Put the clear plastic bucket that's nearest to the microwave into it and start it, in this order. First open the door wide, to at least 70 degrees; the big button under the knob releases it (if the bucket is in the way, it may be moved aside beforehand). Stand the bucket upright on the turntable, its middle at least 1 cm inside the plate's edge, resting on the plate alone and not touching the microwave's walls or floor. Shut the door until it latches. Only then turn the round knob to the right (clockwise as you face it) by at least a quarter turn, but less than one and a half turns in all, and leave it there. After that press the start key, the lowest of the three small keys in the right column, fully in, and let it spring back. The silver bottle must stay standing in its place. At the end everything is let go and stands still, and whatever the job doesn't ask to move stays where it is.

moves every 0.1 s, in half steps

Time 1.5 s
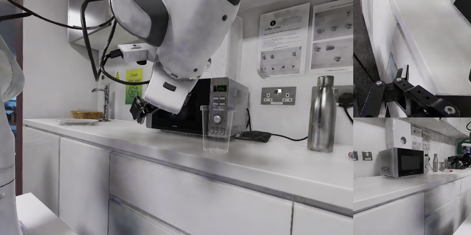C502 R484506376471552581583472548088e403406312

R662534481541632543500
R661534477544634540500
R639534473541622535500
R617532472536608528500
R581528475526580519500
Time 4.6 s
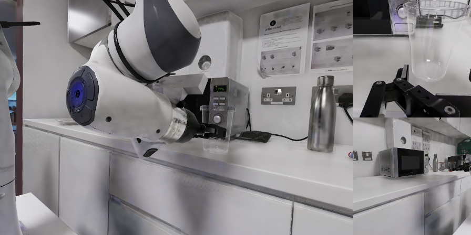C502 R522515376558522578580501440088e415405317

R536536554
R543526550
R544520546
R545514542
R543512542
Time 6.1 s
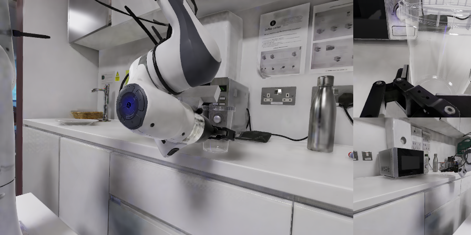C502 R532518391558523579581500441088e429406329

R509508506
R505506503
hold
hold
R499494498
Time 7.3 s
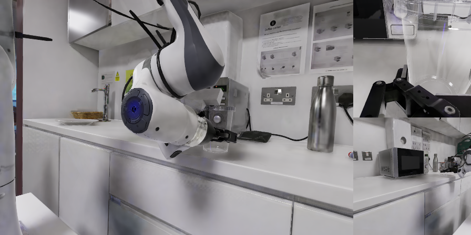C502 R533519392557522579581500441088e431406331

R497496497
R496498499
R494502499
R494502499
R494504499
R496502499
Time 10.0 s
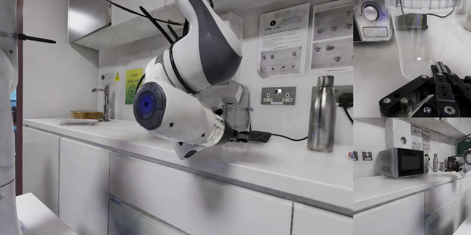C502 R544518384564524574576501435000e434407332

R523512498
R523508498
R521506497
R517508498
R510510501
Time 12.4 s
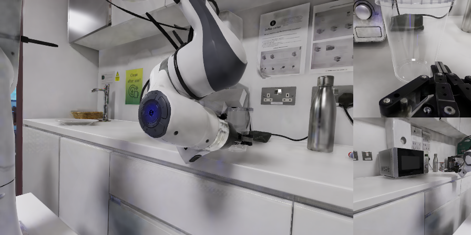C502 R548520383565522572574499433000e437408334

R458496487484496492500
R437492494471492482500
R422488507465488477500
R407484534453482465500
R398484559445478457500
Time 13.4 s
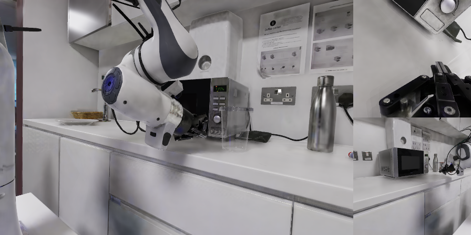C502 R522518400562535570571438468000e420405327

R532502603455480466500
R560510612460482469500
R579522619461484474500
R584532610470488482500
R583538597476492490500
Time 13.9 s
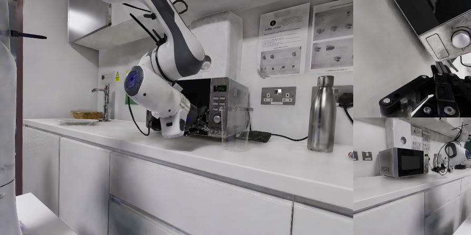C502 R529516418562537569560421489000e426406337

R571538578484496496500
R561536561488500499500
R548530545492500500500
R540526537494500500500
R531522531
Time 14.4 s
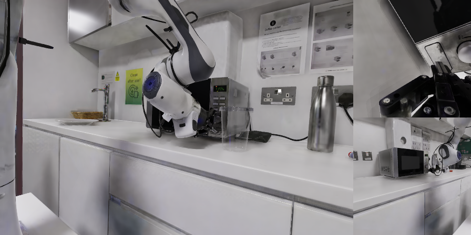C502 R537518427562539568559419494000e434409345

R526520527
R522520526
R519520523
R519520523
R519520523
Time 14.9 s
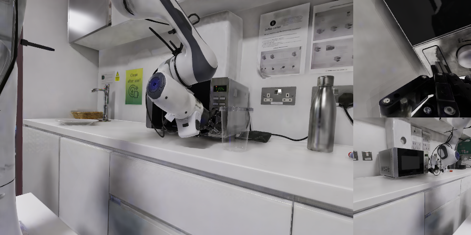C502 R539518429562539568558419494000e436410347

R519520523
R518520525
R515520520
R514520520
R512520518
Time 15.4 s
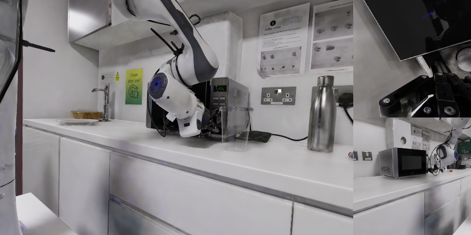C502 R540518430562540568558419495000e436410348

R513520516
R513520516
R513520516
R511518515
R511512515
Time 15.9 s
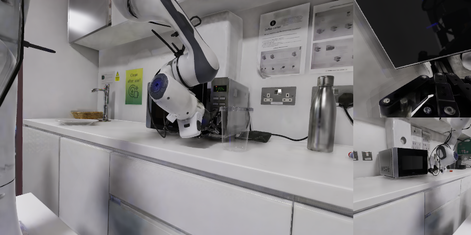C502 R541519430562541567559419495000e437411349

R510508517
R510504517
R510504517
R510504517
R498500500
R486496482
R467482459504500501500
R448466437505500503500
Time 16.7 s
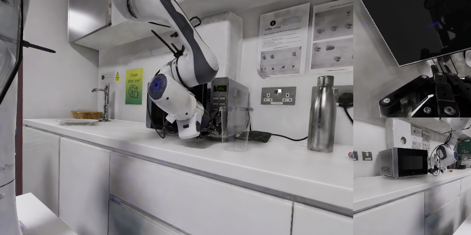C502 R540520430561542567560420495000e437411349

R438438428510498511500
R433414429514498516500
R431380439522498528500
R428358449528498538500
R432356460527498542500
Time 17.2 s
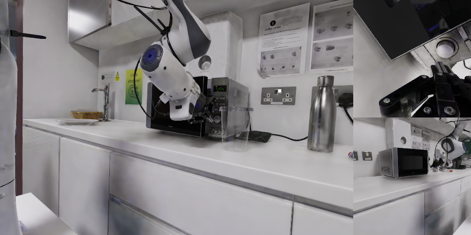C502 R532507421556544570569428490000e425406336

R439380470522498536500
R440394476519498538500
R447420480516498535500
R454424484515498537500
R459430490514498534500
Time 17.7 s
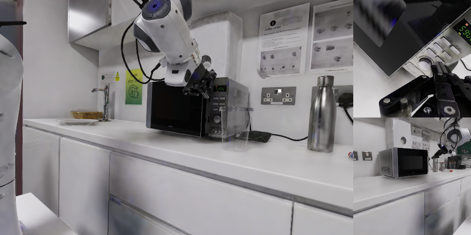C502 R526484417545548575583447483000e412405320

R461420492513498538500
R460428494510498535500
R461416500510496544500
R464406503508494550500
R473408510504498550500
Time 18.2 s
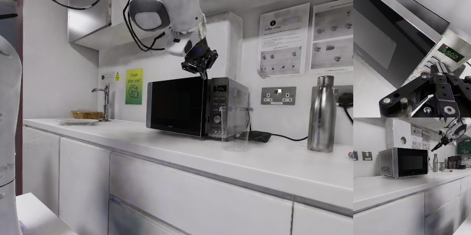C502 R524469418535551578592465481000e406406312

R483414518498502549500
R491440537492508548500
R499462553487510544500
R509490570481516541500
R520510584476520537500
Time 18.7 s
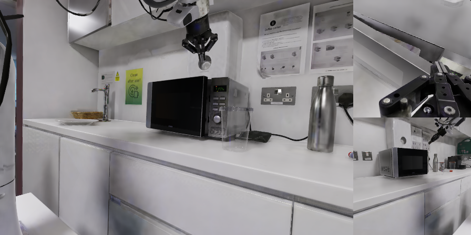C502 R522451427526560576596489476000e405405317

R524528584475520533500
R527538579476520529500
R525540562480518524500
R524538545482516520500
R519532530485512517500
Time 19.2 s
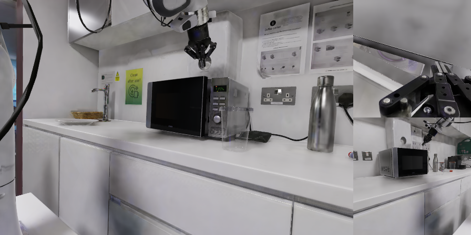C502 R525454441526569567594497466000e413404329

R515526520486510513500
R511522507489508512500
R506522500491506510500
R505540495492504508500
R503560495492502508500
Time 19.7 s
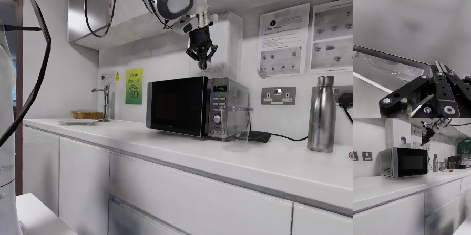C502 R527455444527571565593498464000e416404332

R505574495492502508500
R505580497492502506500
R503574497495502505500
R499564498495500505500
R486558488
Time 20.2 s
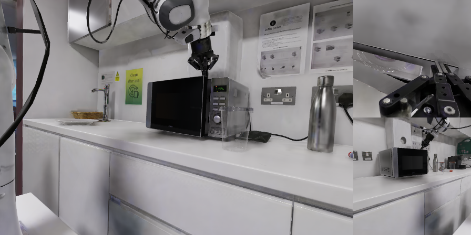C502 R529464445527573563593499462000e419405334

R478556480
R455554460
R435552440
R402546422
R377538407
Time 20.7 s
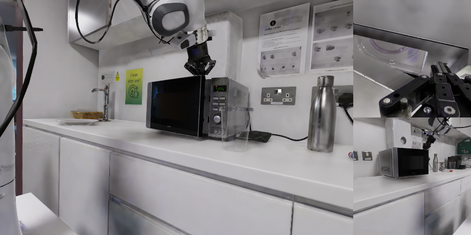C502 R524470440527573563592499462000e414405330

R352536400
R335536400
R323536408497496503500
R319536415497498505500
R314536426496494507500
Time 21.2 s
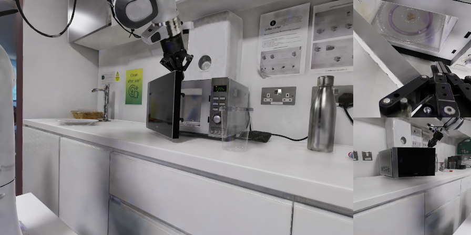C502 R500470428527572564593497464000e393408314

R314538436496488509500
R317536449496482509500
R325534460496476509500
R334530472496474509500
R341528482496472509500
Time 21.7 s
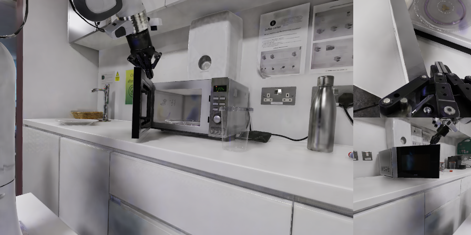C502 R471470424518572567597497477000e377419298

R354524492494472509500
R364522499494472507500
R382520503494474507500
R393520506494476507500
R412520505494480507500
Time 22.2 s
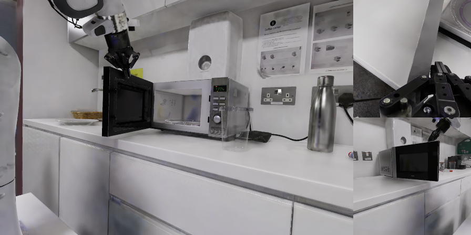C502 R450470427506573569600497494000e375425288

R427518504494482507500e491516485
R442520500494486507500e489512493
R453518496495488505500
R469516492495492505500
R476514490495494505500
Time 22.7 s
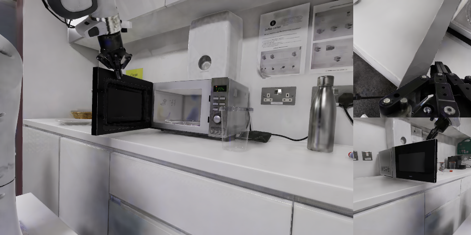C502 R443470429502573569600498500000e375426287

R482514489495494505500
R484516490495496505500
R484516490495496505500
R484516490495496505500
R488512491497496503500
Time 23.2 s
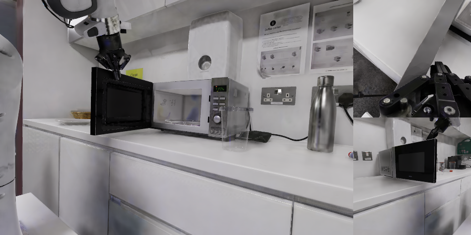C502 R441471429499574568600499502000e375427287

R494508492
R498506493
R501506494
R503504495
R505502497
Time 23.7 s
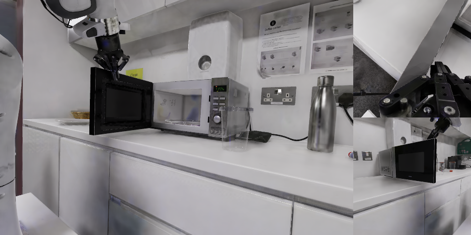C502 R440472428498574567600500503000e374427286

R505500497
R504500499
hold
hold
hold
hold
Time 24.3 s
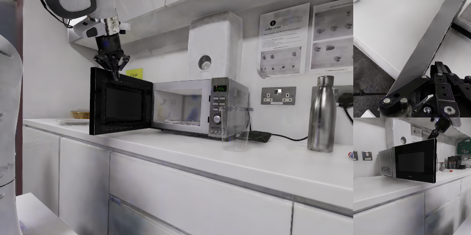C502 R441472427498574567600500503000e374427287

R519510505498498500540
R539520510498496501540
R581542521496494501540
R617562534495492503540
R652576545495490503540
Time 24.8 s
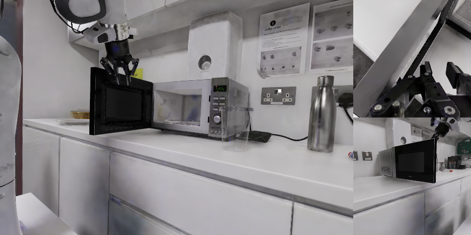C502 R448476427498575567600498505030e377423290

R670586554495490503540
R676588555497492503540
R674590555498492501540
R661586547500496500531
R653580541500498500522
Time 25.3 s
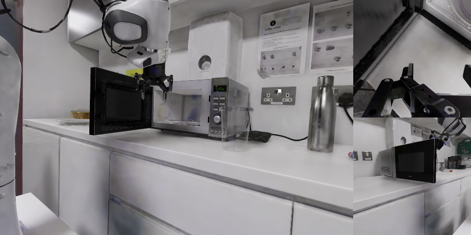C502 R476490431493574567599500510075e399407311

R637574531502500499513
R624568523504502499500
R611562512508506500500
R598560502511508499500
R584554493511510499500
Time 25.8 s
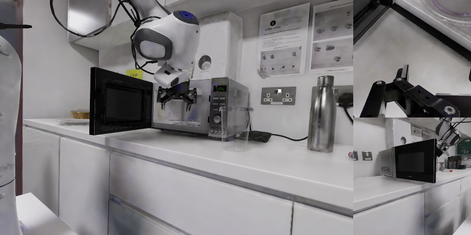C502 R500502431495569572600500507088e416404325

R572548483513512499500
R556540473515514500500
R546534466516516500500
R531530450521522499500
R519528435523524500500
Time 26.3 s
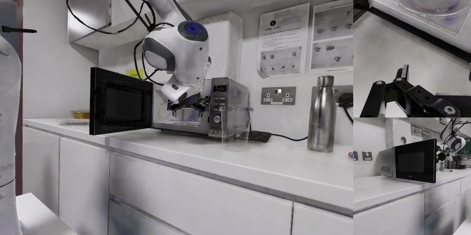C502 R510507425505558581600500494088e420405328

R513528415527530499500
R511522402530534497500
R514518394531536493500
R519516391531536493500
R530516396527534492500
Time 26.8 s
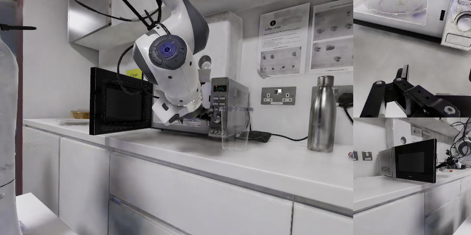C502 R517510407527540587595500470088e419405323

R540520401523534491500
R554524409518534492500
R565530413514532495500
R570538429509526498500
R569544441504522501500
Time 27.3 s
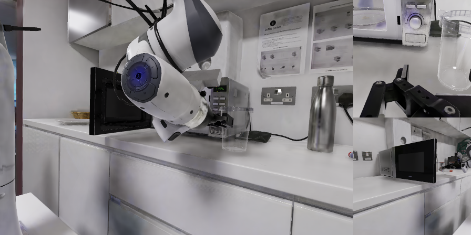C502 R529510390549525583586500449088e421405322

R560544459500516502500
R552542472495510503500
R542538482495506505500
R534536486495504505500
R523532491495502505500
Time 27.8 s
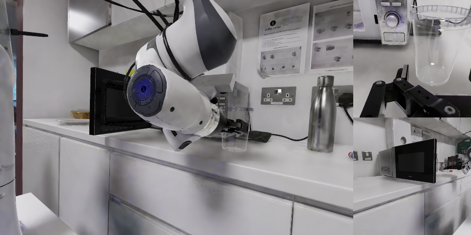C502 R538512384556523580582500443088e427406326

R511530497495500505500
R504528499495500505500
R500526500495498505500
R500526500495498505500
R498526500495498505500
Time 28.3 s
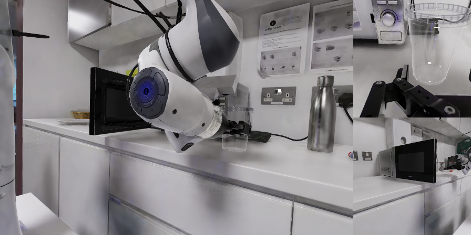C502 R539514384556523579581500442088e429406327

R498524501495498505500
R500518502495498503500
R499510504
R499504504
hold
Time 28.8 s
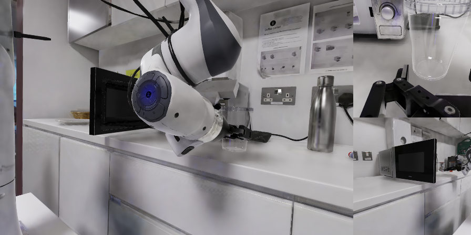C502 R539516384556525579582500442088e431406329

hold
hold
R497498497
R496498499
hold
R498496500
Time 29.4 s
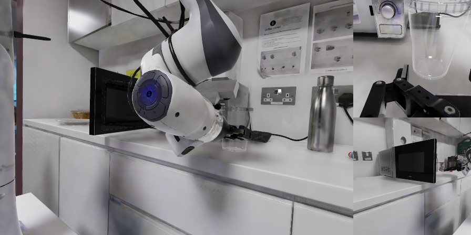C502 R539517384555526579582500443088e431406329

R498496500
R498496500
R498496500
R498496500
R498496500
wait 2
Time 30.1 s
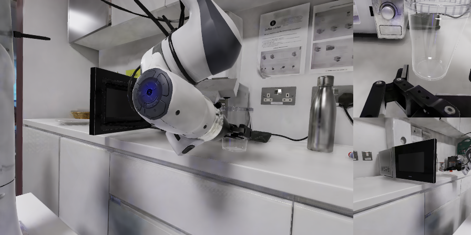C502 R539516384556526579582499443088e430406328

hold
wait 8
R507504512
R517508523
R526512536
R538516545
